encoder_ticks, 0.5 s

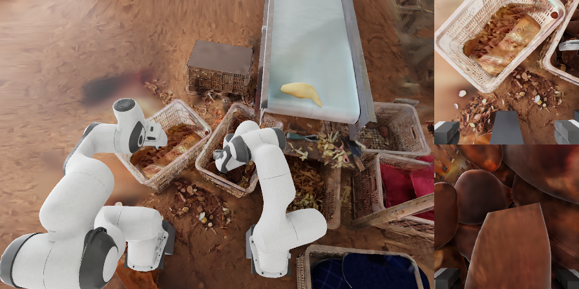R joints 18 68 1 -106 -8 174 69, 497 -96 141, -1 0 -100, 5 -100 0, 78. L joints 1 -37 -1 -160 0 121 44, 323 284 633, -3 1 -100, 0 -100 -1, 78. Camera -124 -35 1535, 46 1 -89, 4 -100 1
2257,2820,2059,837,1953,4025,2834,78,2054,1625,2035,227,2049,3424,2554,78

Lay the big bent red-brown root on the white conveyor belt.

2259,2831,2057,848,1954,4028,2827,78,2054,1625,2035,227,2049,3424,2554,78
